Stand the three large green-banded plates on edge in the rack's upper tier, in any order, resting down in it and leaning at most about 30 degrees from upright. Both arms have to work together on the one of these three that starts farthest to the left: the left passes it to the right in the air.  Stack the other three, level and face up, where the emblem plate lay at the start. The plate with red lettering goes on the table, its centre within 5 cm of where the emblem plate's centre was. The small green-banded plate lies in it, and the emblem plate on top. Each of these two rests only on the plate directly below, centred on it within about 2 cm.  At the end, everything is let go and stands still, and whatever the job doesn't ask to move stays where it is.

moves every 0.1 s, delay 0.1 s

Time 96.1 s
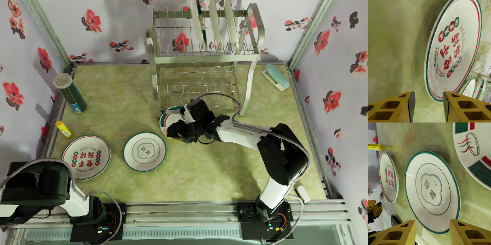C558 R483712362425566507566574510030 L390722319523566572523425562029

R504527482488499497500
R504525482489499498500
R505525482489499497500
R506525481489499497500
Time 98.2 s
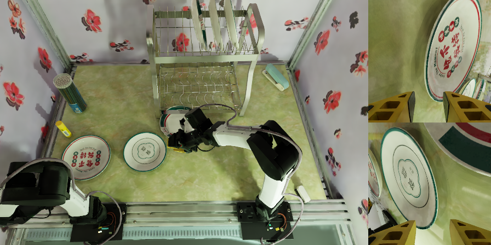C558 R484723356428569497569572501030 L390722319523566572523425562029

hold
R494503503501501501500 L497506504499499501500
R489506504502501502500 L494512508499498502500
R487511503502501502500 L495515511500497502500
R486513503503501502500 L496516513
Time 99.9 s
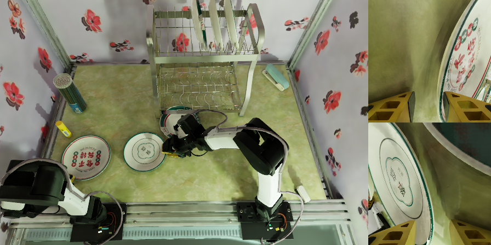C558 R478731354428569495569572501028 L391731325523567571522426563029

R494503506 L498499510
R495502506502502500494 L498500509
R497502505502502500494 L499502509501499502500
R497501505 L500502510501500503500
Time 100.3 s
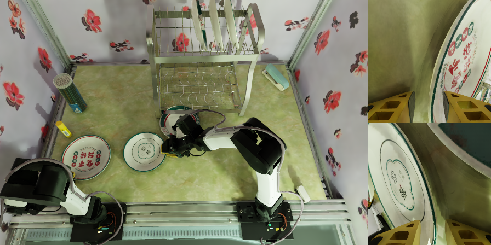C558 R477732354427569496569573501020 L392731327523566572520425563029

R497500505 L502504507501501502495
R497500505 L504506505500501501495
R497500505 L504505503
R498500504 L503504502499501500493
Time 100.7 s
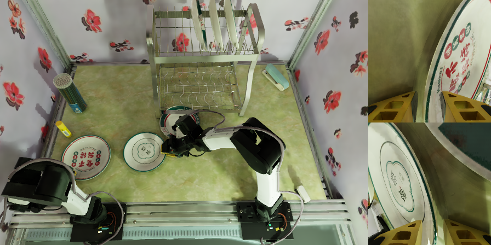C558 R476732354427569497569573501018 L392731329522565572522424562024

R499500503 L503504501499501500494
R499500502 L502503501
L499502501
L499502500
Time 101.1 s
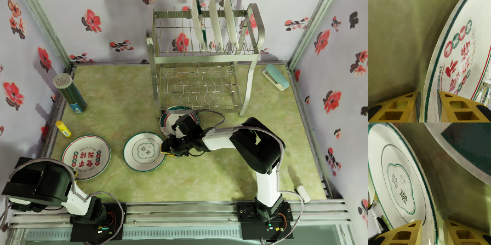C558 R476732355427568498568573502018 L393732330523565572522424561018

L499502500
R500500500499500499482 L499502500499500501481
R500499500499500499482 L499502500499500501481
R501499499499499499493 L500501499499500500492
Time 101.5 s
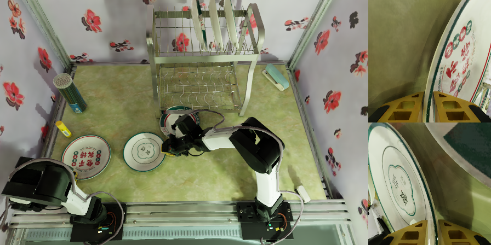C558 R475731356426568498568574502007 L393732330523565573521424561009

R505504497498500497494 L500503497498500501492
R506506496498500497494 L499503497498501501492
R506506496498500497495 L500503497
R506506496498500497495 L499503498
R506506496498500497495 L499502498
R505505497 L499502498
R505505497 L499502498
R505505497 L499502498
R505505497 L499502498
R505505497 L499502498
R505505497 L499502498
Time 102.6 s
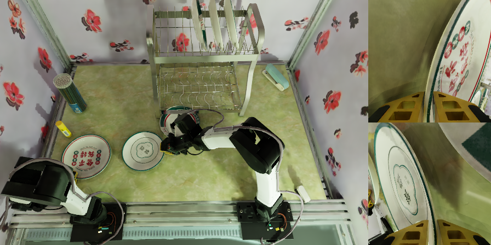C558 R474730356426567498567575502006 L393732331523564573521423560008

R501490496498499506495 L499502498
R497475495497499513495 L499502498
R503463492494499514495 L499502498
R509451489493499514495 L499502498
R515444493495500512496 L499502498
R515436500498500512496 L499502498
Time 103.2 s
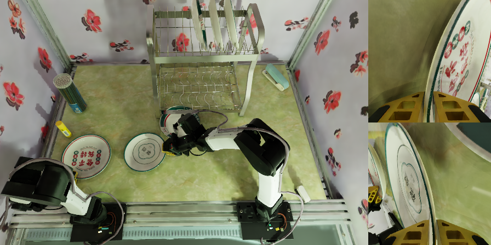C558 R476727354423564496564577498005 L393732331523564573521423560008

R510427506502499514496 L499502498
R518422511505501515496 L508487499502501496492
R529419515506502515496 L517471499506503490492
R520431513506501515496 L517472499506503490492
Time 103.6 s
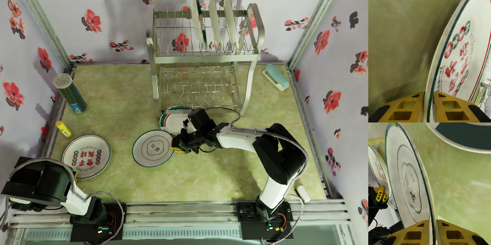C558 R487718355425566498566574487004 L393731331524564573521423560008

R525434510507501514496 L515457500508501490493
R530436506507500513496 L511443502510498489493
R538428504508501514496 L500429505512496495493
R526434506510499514496 L498437509513495496493
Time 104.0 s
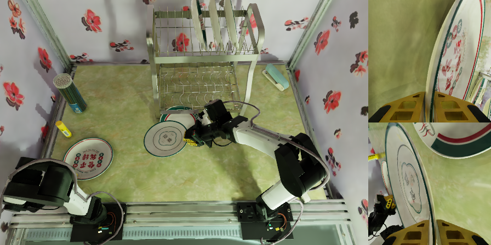C558 R500708359425566504564574478004 L395726327529565570522424561007

R524433504511499514496 L496435512515495499493
R521436502510497514496 L503448513514495495493
R524431502511498514496 L504456513514495494493
R525426506514500515496 L505464513514494493493
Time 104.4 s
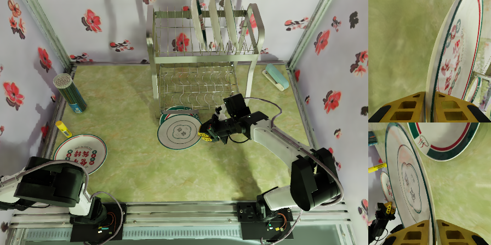C558 R513700361426566509562573471004 L392716327526566570527425561007

R511435502515497514496 L506468513514494493493
R511439500514496514496 L504469513514494494493
R514440500513497513496 L503469514514494495493
R523435504514500513496 L503470514514494495493
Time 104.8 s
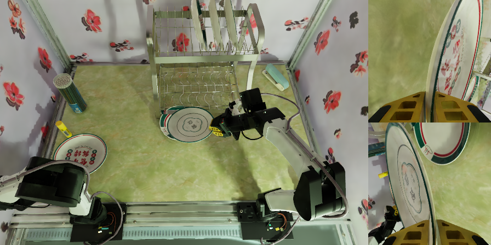C558 R521692362426565515559574469004 L392715327527566570525425561007

R514439503516498513496 L503474514513495494493
R512438501517497513496 L513479516512500494493
R514438499516497512496 L521485517510506494493
R522434502516500512496 L526490518508511496493
